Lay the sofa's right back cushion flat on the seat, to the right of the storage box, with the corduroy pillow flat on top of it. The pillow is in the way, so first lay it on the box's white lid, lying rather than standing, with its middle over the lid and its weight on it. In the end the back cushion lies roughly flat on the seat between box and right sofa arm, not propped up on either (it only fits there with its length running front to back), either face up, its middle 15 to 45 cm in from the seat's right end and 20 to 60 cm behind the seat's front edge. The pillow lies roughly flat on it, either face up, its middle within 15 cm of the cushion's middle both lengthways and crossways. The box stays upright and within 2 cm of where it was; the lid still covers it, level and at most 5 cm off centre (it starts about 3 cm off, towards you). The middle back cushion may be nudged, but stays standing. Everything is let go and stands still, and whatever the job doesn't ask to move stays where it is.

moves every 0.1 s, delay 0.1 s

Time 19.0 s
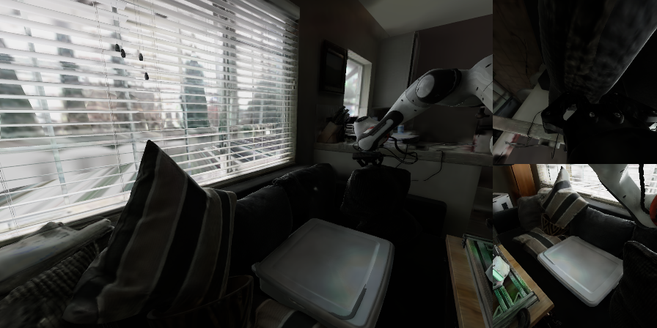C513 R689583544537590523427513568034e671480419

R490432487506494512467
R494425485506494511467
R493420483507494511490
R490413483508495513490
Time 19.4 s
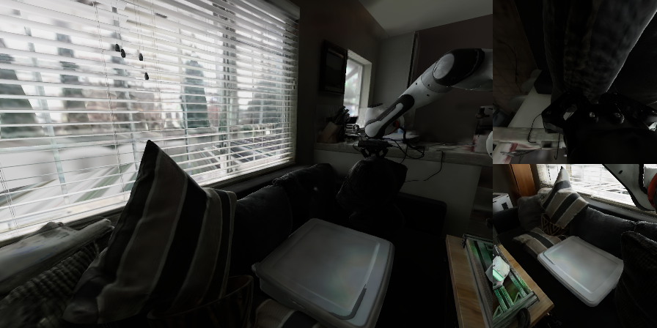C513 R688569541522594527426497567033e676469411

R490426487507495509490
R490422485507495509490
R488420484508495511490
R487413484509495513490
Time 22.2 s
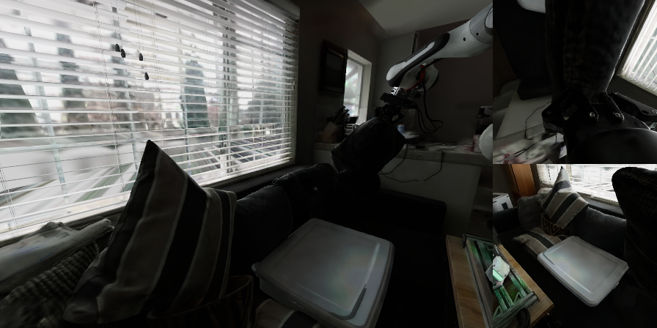C513 R684517530484589544431459559032e679446384

R498500501
hold
hold
hold
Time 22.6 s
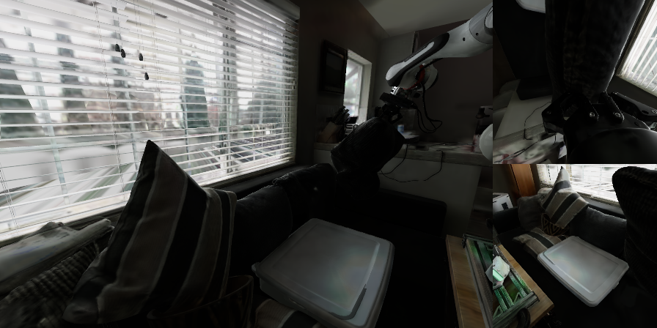C513 R683517530484589544431459559032e679446384

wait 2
R492500488500496500490
R482499477500492500490
R473499465499488501490
R476499463499490501490
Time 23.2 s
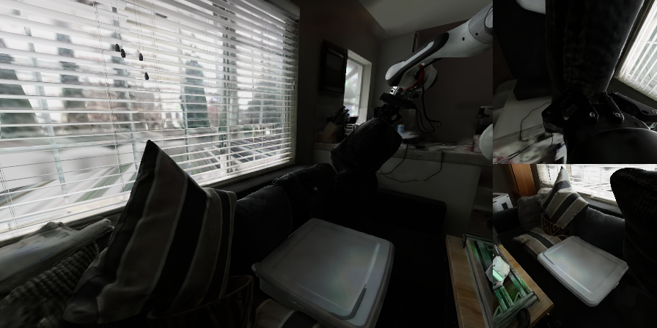C513 R680517530481588543428457555032e678446383

R476499455498490500490
R476499449497489499490
R474500445497487499490
R480501451497490499490
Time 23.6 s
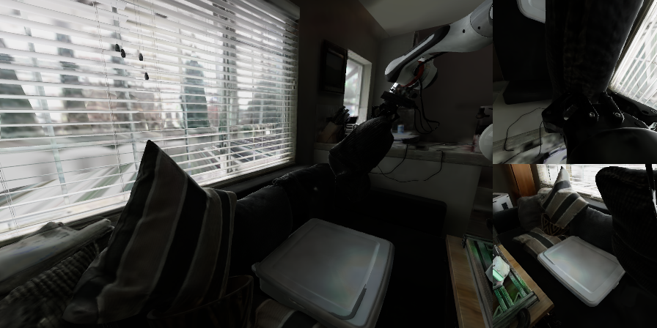C513 R671516522473587541423455545032e674443378

R479502450497490499490
R479502449497489499490
R476503446497488499490
R482503453498491499490
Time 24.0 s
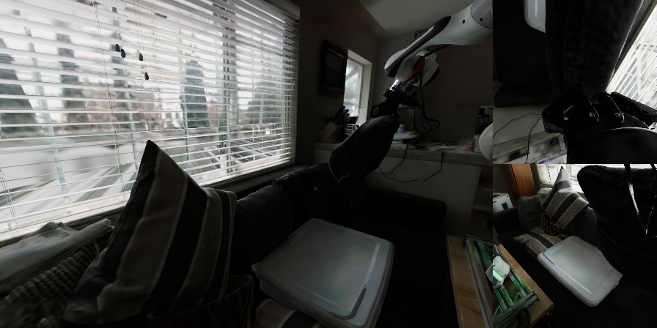C513 R663516512467587536418455535032e668439372

R482502452498491499490
R481502451498490499490
R477502448497488500490
R483502454497491500490
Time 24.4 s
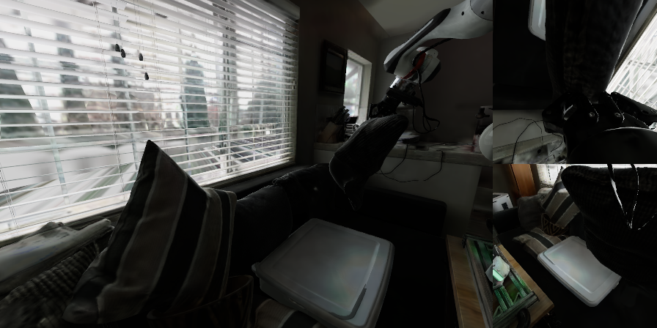C513 R655516502463588531414455525032e661437365

R482502454498491500490
R481502453498490501490
R477502449498489501490
R483501456498492501490
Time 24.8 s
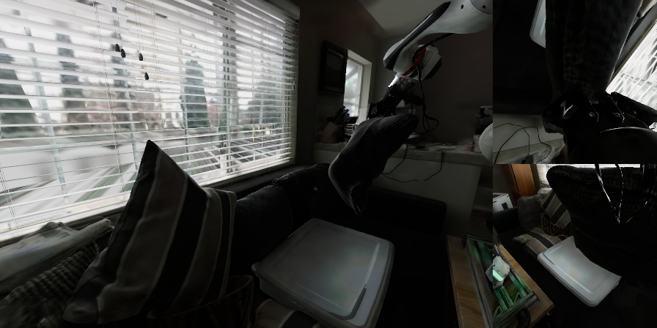C513 R647516493459588525412455515032e655437359

R482501455498491501490
R481501453498490501490
R478501449498489502490
R483501456498492502490
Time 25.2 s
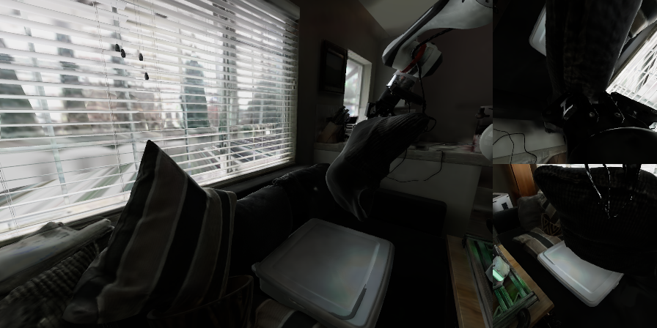C513 R639516483456588519411454504032e650436353

R482501455498491502490
R481500454498490502490
R478501451498489503490
R483501457498492503490
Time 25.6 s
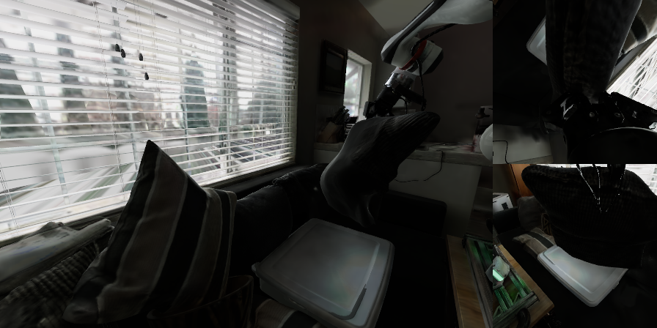C513 R631515473453588512412454493032e647437347

R482501456498492503490
R481501455497491503490
R478500451497489503490
R483500458497492503490
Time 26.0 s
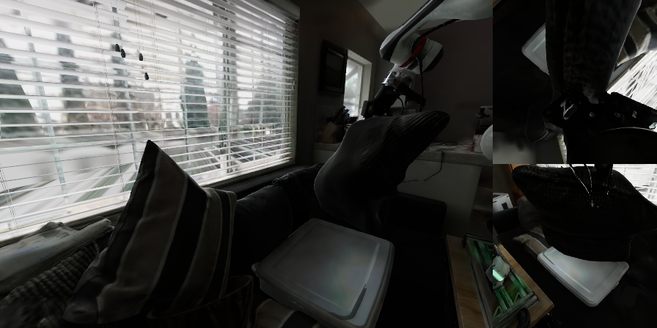C513 R624515463451587505414453483032e644437341

R482500457498491503490
R481500456498491504490
R478500452497489504490
R484501458497492504490
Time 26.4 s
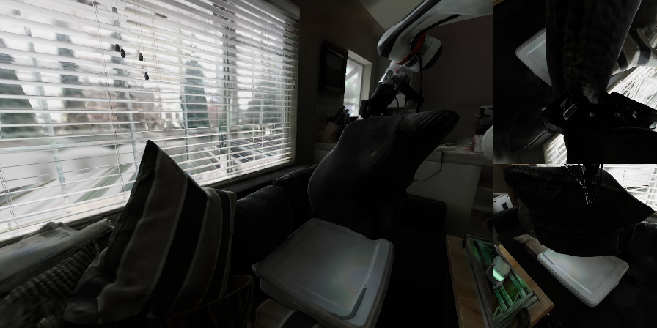C513 R616515454450587498417452473032e643438336

R483501457497492504490
R482501456497491504490
R479500453497489504490
R484500459497492504490
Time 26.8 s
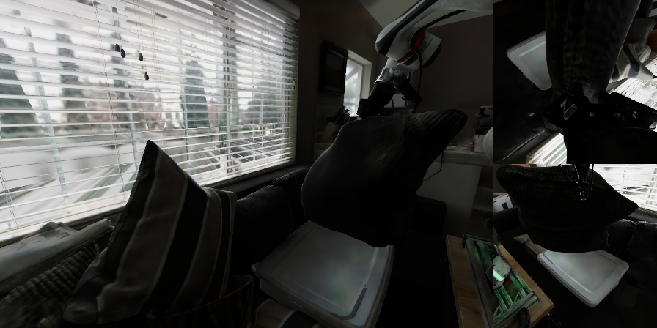C513 R608515444450586491421451463032e643439331

R483500458497492504490
R482500457497491504490
R479500454496489504490
R484500460496492504490
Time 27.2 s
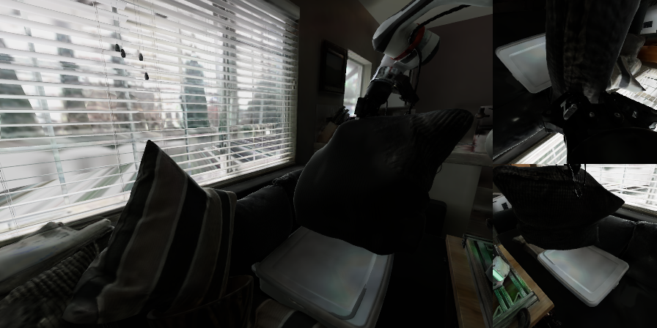C513 R600515434451586485427450454032e643440326

R484500459496492504490
R483500458496491504490
R480500455496489504490
R485500461496492504490
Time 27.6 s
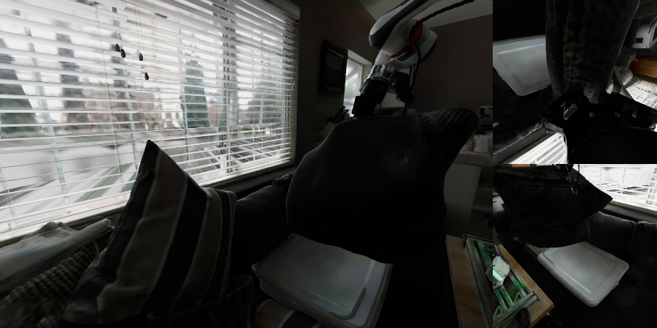C513 R592514424452585478434448446032e644441322

R484502461496492504490
R483503460495491504490
R480504457495489504490
R481515457495490504490
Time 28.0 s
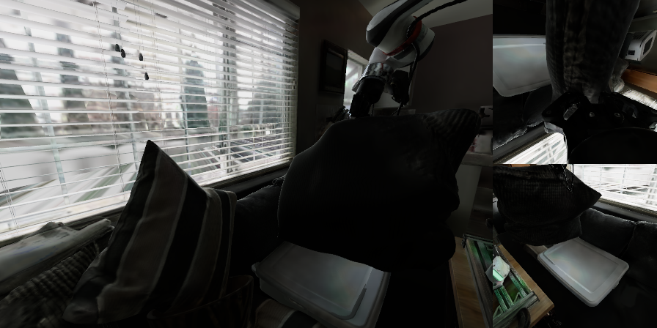C513 R585514414453584471442447438032e647442319

R482526460495491503490
R491524471495495502490
R500533484496499502490
R505540495497502502490
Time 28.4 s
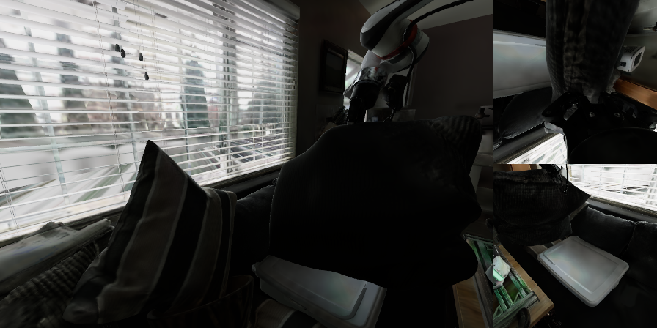C513 R578519404456582463451444433032e648442318

R506541500497503503490
R511543507496503502490
R516544512495503502490
R515534511495503502490
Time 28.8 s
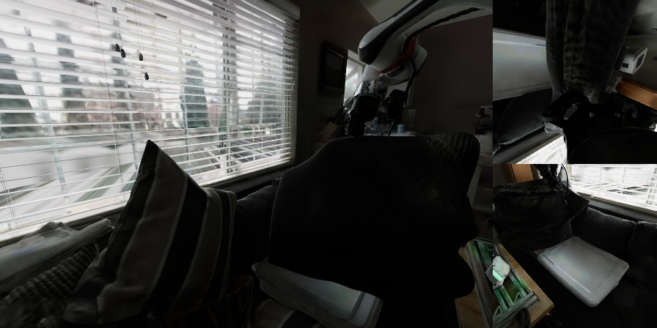C513 R579529404456582464451444433032e648441320

R521529518495503502490
R528525525495503502490
R531523526496503501490
R537524530496503500490
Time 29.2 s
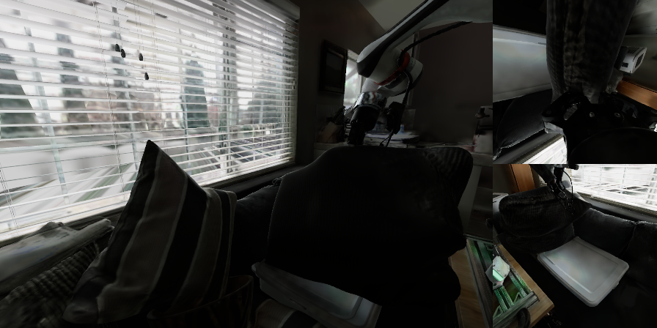C513 R583536409453580463453442433032e649439327

R539525533496503499490
R537524532496503498490
R538528534496503498490
R539531535496503498490
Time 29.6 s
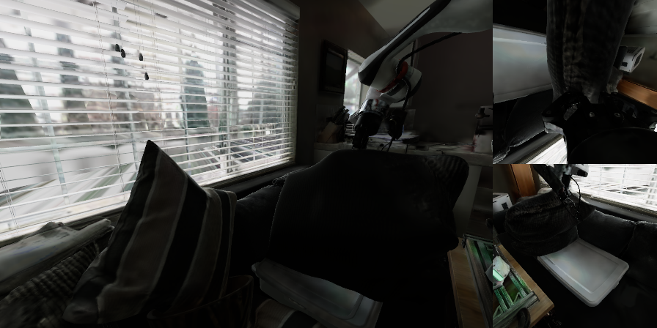C513 R590539417451578462455440434032e650437337

R539532535496503497490
R539536535496503497490
R539538535496503497490
R538540535496503498490
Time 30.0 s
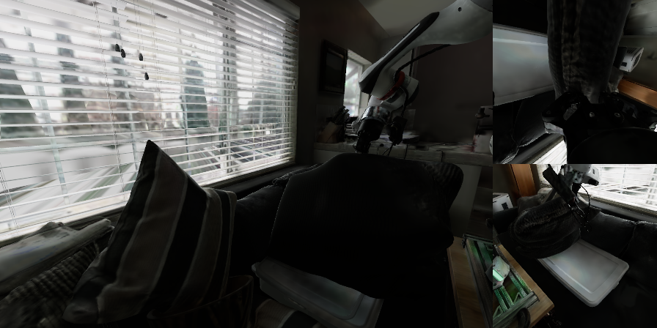C513 R599545427450577460456438436032e653436350

R537542534495503498490
R536544533495503498490
R535545531495503498490
R534547529494503499490
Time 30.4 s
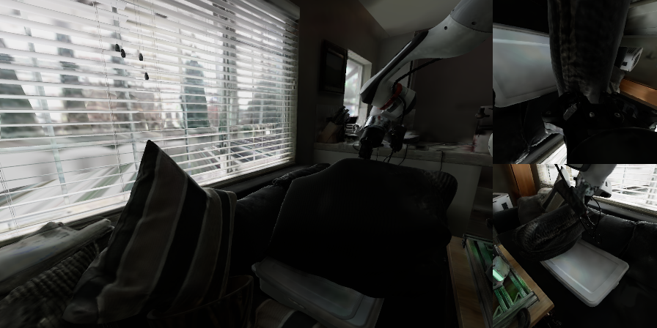C513 R607553436449575458457436437033e657437364

R533549527494503499490
R532550526494502499490
R530552525494502499490
R528552524493502499490
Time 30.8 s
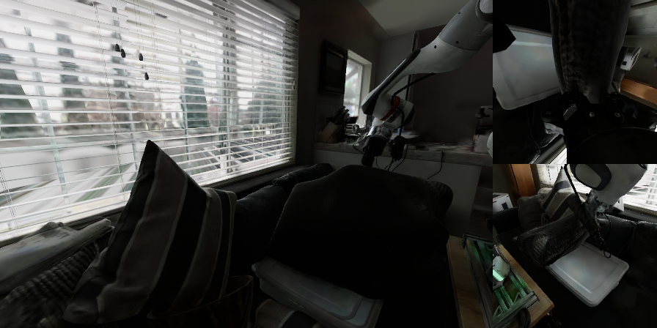C513 R615562445447573456458433439033e662442378

R526553522493502499490
R524556519493502499490
R523558516493501499490
R521559514493501499490
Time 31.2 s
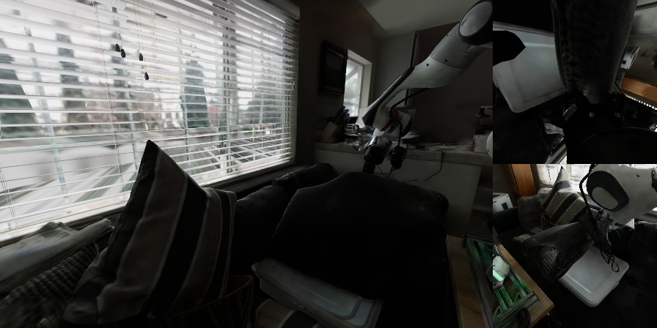C513 R622573454445570454459430442034e667449392

R518561510493500500490
R515563507493500500490
R513562504493500500490
R511564501493500500490
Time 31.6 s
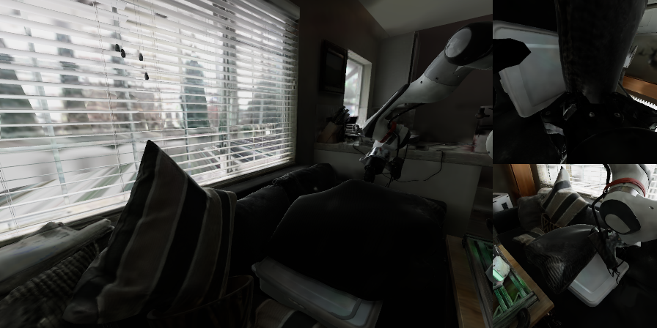C513 R627585460442566452461426445034e672459403

R510564499493499500490
R508562497494499500490
R507562495494499500490
R505559493494499501490
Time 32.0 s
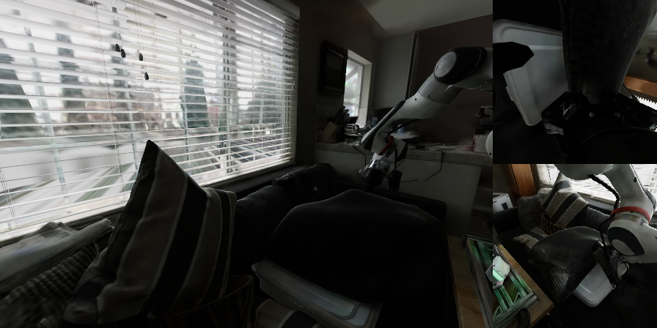C513 R630600463441563450462423449034e676471413

R505553492494499501490
R504542491495499500490
R504535490496498500490
R503529489497498499490
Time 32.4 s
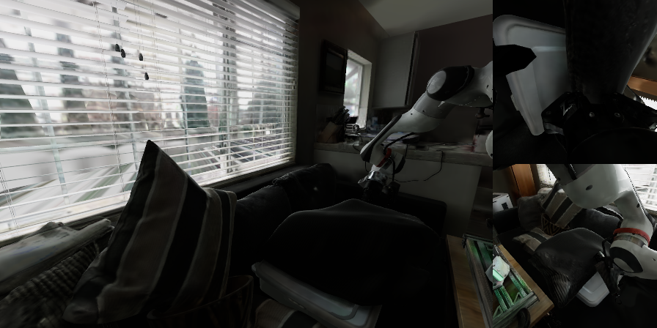C513 R631613464439560448463421451034e678482419

R503525488497498499490
R503522487497498499490
R503521487497498499490
R503520486497498499490
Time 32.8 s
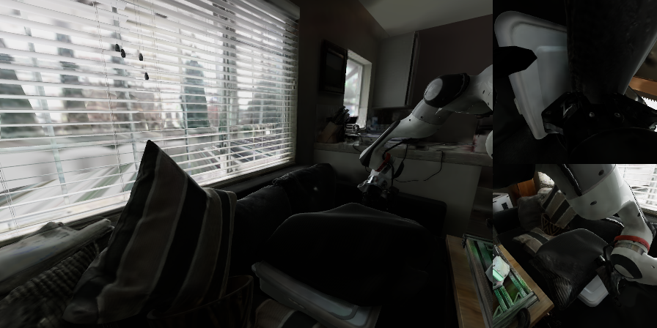C513 R631618465439559447464420452033e679487421

R502519485497498499490
R502519485496498499490
R503518485496498499490
R503515485497498499490
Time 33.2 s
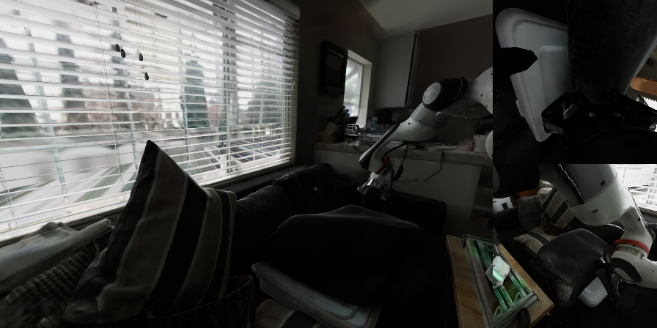C513 R631621465439559447464420452033e679490422

R503512484497498499490
R503510484497498498490
R503509484497498498490
R503509484497498498490
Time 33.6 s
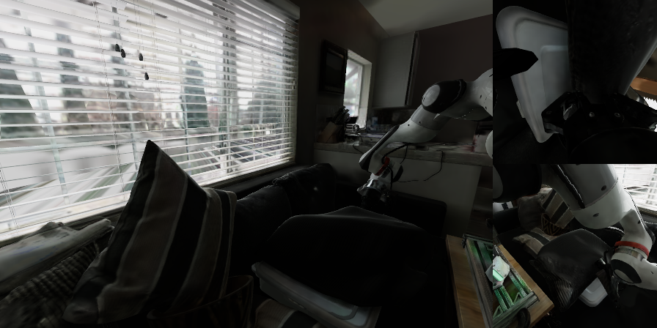C513 R631622465438558447465419452033e679492422

R503509484497498498490
R503508484497498498490
R503506486497499498490
R502503489
R502501494
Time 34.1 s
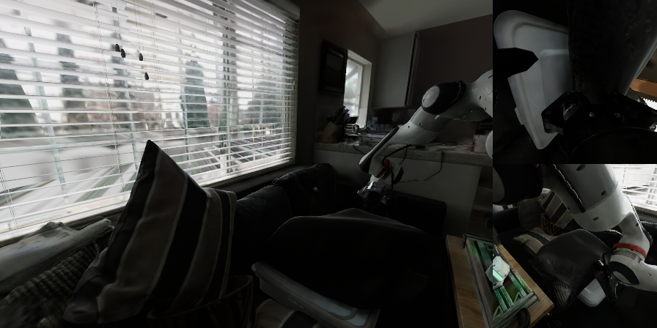C513 R631624462439558445465419454033e679493423

R501499497
R500498499
R499497500
R499497501
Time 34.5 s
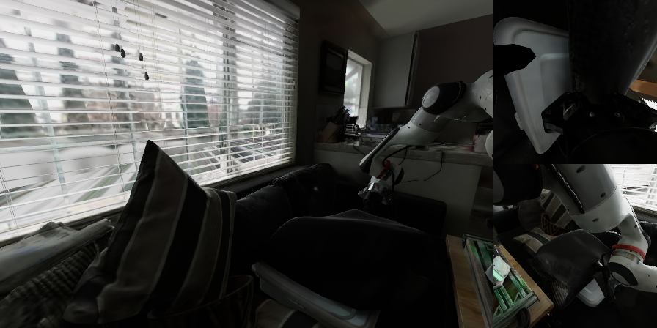C513 R632625461440557444464418454033e680493423

R499497501
R499497502
R499497502
R499497502
R499497502
R499498502
R499498502
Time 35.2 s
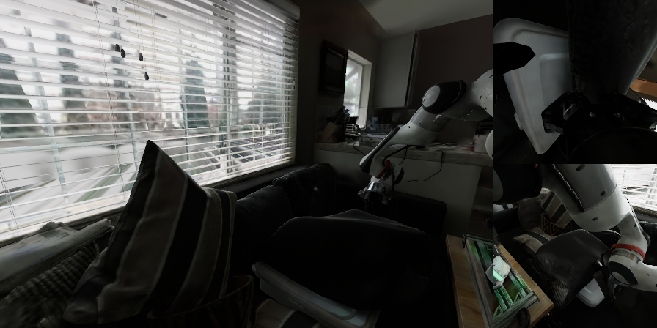C513 R632625461441558444464419454033e679492422

R499499502
R499499502
R499500502
R499500502
R499500502500500501536
R499500502500500501536
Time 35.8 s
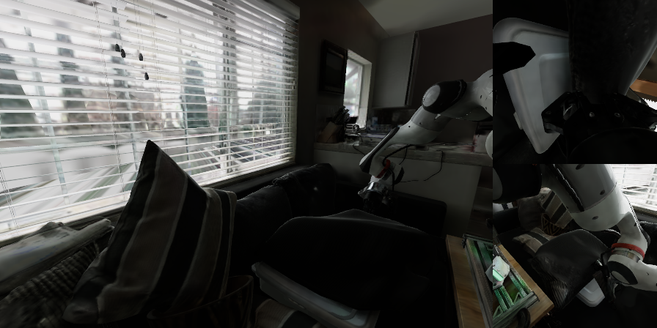C513 R631624461441558444464419454033e679492422

R500500502500500501536
R500499500500500501528
R501499499500499502520
R502499499500499502510
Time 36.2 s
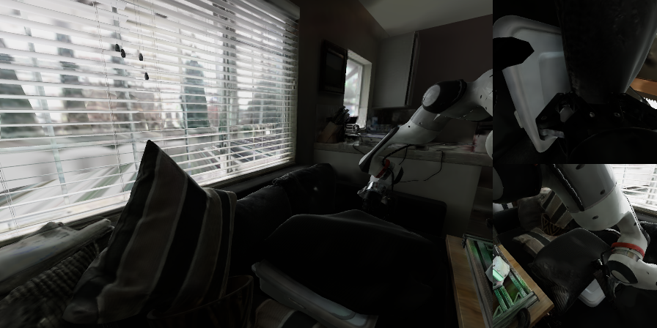C513 R631624461441559445463419454062e679492422

R502499499
R502499499
hold
hold
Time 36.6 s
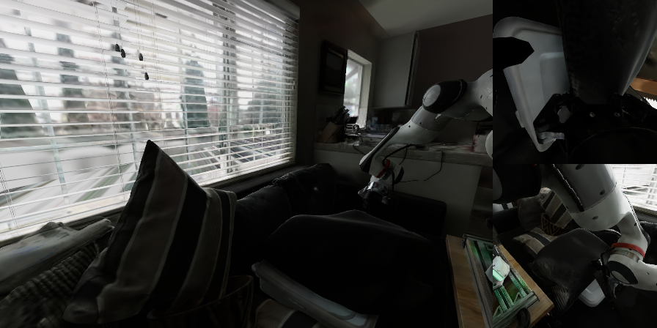C513 R631624462440559445463419454068e680492422

hold
hold
hold
hold
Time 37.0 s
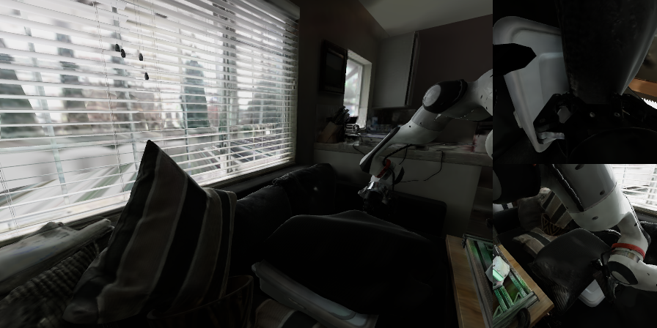C513 R631624461440558444464419454068e680492422

R514488513
R527475526
R532465535501503497500
R533460537502505493500
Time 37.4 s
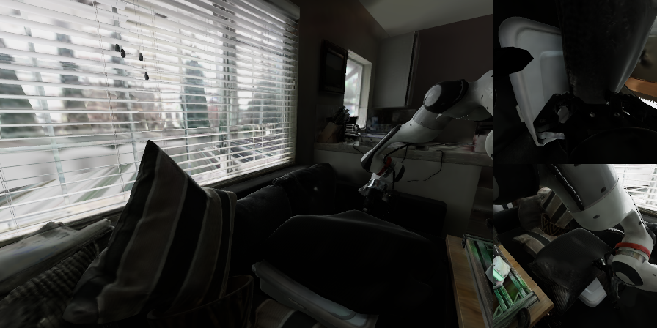C513 R634620465439557445466418454068e681491422

R519458532503508487500
R504457526503510482500
R491456522504513478500
R483458520506515476500
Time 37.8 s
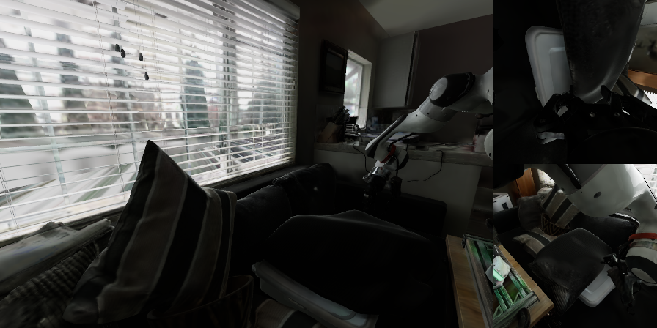C513 R640608477439563452456423454068e682485419

R479459518507516475500
R479459516508517475500
R480459515508519476500
R483461515508520477500
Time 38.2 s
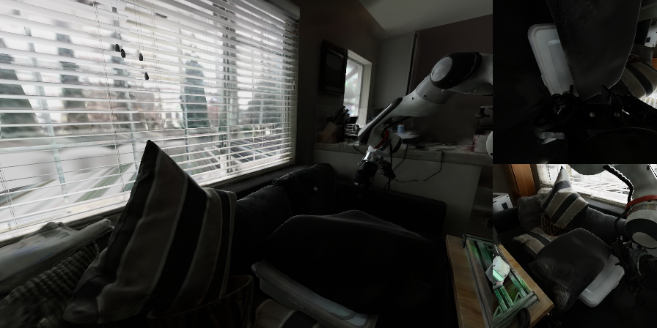C513 R634595486448578464435437457068e674471413

R485463515508520478500
R487465515509521479500
R487468515509521481500
R486470515509522483500
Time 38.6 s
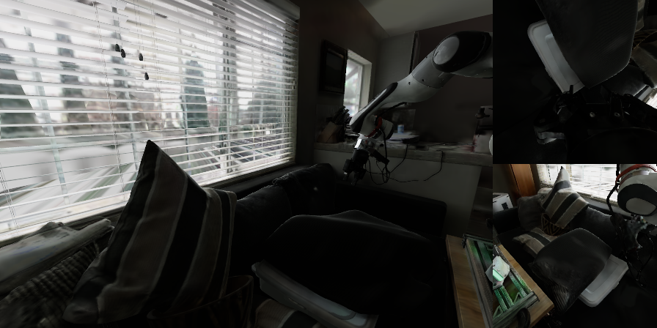C513 R627583493457588479418452467068e666461406

R484472515509522485500
R482474516509523487500
R480476516509524489500
R478477516510525490500
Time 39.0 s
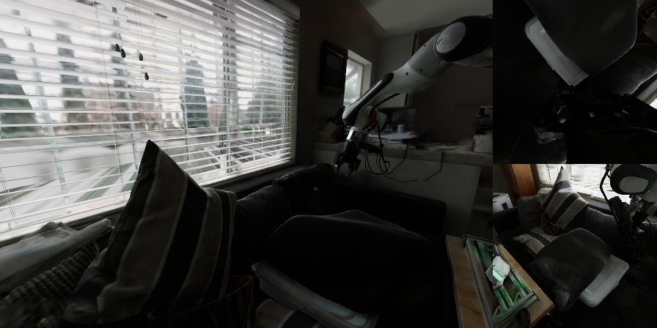C513 R619575499465593493408464482068e660455400

R477479516510525493500
R475480516510526495500
R474482516511526497500
R473483516511527498500
